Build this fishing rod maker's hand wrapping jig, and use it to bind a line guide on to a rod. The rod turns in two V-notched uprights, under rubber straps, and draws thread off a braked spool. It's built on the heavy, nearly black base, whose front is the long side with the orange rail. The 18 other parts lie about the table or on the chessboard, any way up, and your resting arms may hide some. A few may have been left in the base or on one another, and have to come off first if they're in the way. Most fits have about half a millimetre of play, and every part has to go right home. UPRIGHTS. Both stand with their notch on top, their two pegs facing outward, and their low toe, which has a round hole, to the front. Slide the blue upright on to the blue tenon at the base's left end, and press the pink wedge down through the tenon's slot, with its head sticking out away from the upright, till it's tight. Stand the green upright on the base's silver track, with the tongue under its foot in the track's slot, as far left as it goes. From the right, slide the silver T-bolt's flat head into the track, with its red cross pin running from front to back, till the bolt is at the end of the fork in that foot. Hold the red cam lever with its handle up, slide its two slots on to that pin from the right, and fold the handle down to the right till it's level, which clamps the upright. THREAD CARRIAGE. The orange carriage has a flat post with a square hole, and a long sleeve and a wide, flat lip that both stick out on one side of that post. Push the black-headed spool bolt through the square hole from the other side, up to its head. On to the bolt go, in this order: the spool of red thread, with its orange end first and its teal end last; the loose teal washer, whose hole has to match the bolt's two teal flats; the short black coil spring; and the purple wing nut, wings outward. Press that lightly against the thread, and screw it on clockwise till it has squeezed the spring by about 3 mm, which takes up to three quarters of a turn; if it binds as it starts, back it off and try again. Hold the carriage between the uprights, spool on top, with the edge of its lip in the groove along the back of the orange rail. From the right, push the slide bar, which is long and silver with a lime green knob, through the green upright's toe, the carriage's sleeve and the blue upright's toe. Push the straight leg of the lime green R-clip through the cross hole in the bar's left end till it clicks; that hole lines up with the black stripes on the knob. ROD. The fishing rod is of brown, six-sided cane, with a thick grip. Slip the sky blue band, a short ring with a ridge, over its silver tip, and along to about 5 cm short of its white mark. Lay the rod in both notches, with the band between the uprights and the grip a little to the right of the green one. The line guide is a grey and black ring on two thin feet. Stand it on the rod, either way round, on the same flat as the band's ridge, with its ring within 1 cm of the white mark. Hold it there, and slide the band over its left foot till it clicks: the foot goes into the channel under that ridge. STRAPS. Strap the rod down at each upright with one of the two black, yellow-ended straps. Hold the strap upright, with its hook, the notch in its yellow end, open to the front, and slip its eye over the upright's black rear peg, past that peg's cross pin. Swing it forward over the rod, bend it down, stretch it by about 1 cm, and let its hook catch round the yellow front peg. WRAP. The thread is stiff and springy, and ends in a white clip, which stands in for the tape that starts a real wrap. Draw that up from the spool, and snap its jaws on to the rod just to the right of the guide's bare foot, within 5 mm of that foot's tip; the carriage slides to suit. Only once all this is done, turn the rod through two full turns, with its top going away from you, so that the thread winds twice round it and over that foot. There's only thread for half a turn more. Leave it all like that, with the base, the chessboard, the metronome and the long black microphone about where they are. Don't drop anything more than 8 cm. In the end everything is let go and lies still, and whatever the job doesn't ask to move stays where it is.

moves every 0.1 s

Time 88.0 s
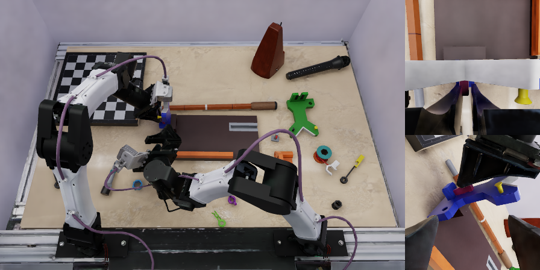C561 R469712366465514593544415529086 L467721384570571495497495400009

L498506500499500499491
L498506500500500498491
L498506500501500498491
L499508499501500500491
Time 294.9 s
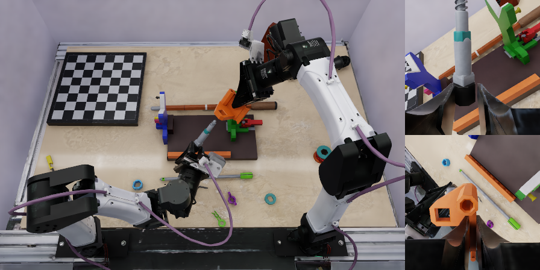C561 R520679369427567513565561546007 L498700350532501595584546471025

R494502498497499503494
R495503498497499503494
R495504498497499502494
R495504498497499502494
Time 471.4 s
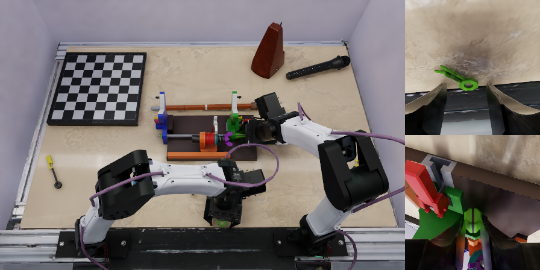C561 R530733374480591536499536407018 L514738306499600499599500484048

R498500500 L503501501
R498500500 L502501501
R498500500 L502501501
R498499500 L502501501
R498499500 L502501501502501499462
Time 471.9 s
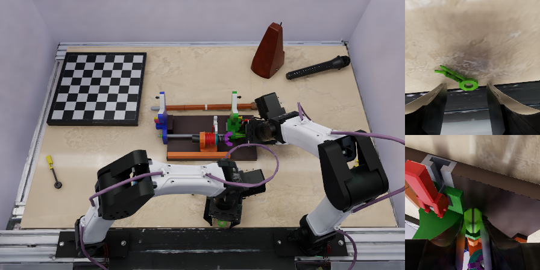C561 R530733374480591536499536407018 L514738306501600499599499484042

R498500500 L502501501502500499462
R498500500 L500501501502500500473
R498500500 L497498501501500501490
R498500500 L497498501501500501490
R498500500 L497498501501500501490
R498500500 L497490501
R498500500 L497482501
R498500500 L497475501
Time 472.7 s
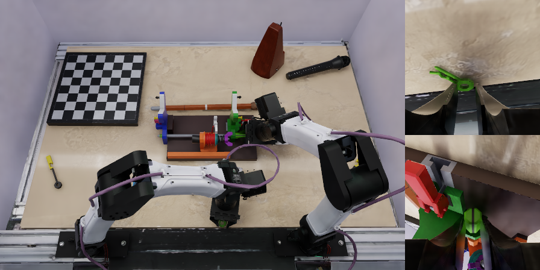C561 R530733374480591536499536407018 L515738306502600500599498484021

R498500500 L498468501
R498500500 L499469501
R498499500 L503470500
R498500500 L503474499
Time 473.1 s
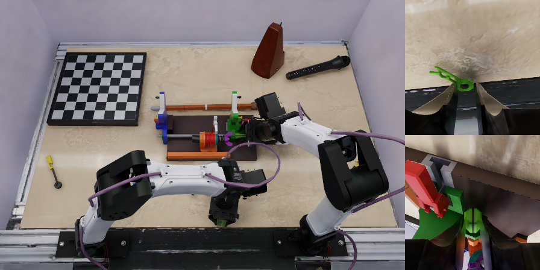C561 R530733374480591536499536407018 L514736307499600502599502484021

R498500500 L503476499
R498500500 L505477499499500497490
R498500500 L505477499499500497490
R498500500 L505479499499500496490
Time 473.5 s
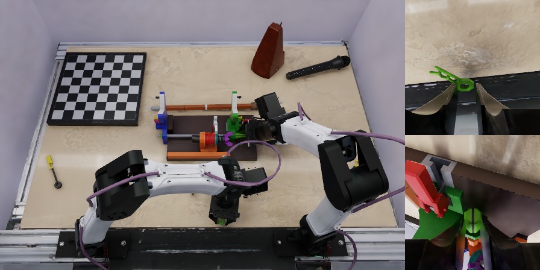C561 R530733374480591536499536407018 L514732307500600502599501484021

R498500500 L503486498
R498499500 L500495498
R498499500 L500502498
R498500500 L500504498
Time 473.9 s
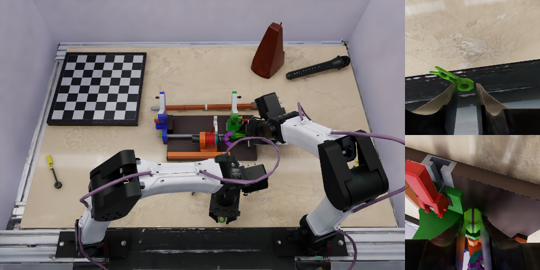C561 R530733374480591536499536407018 L515729307502600502599499484021

R498500500 L501504499
R498500500 L501504500
R498500500 L500504500
R498499500 L500504501
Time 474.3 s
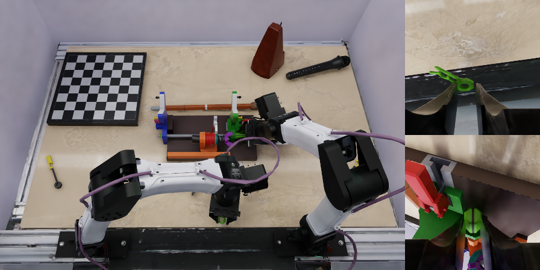C561 R530733374480591536499536407018 L515729306502600501599498484021

R498500500 L500504501
R498500500 L500504501
R498500500 L500504501
R498500500 L500504501
R498500500 L500504501
R498500500 L501503501
R498500500 L501501500
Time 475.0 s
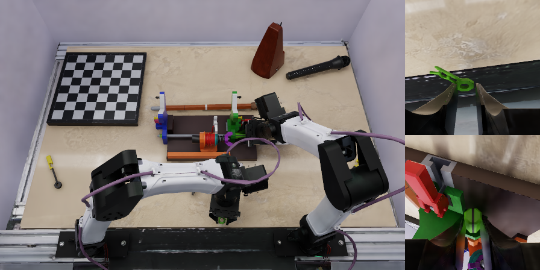C561 R530733374480591536499536407018 L515730306501600501599499484021

R498500500
R498499500
R498500500
R498500500
R498500500 L500497500
R498500500 L499496499
R498499500 L499496500
R498499500 L499496500
R498499500 L499496500
R498499500 L499496499
R498500500 L499496499
R498500500 L499496500
R498500500 L499496500
R498499500 L499497500
R498500500 L500497500
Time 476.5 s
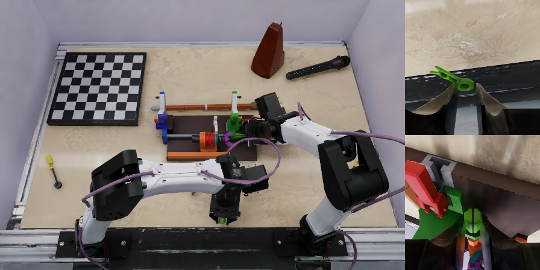C561 R530733374480591536499536407018 L515730306501600501599499484021

R498500500 L500497500
R498500500 L500497500
R498500500
R498499500
R498500500
R498500500 L498483502500498499490
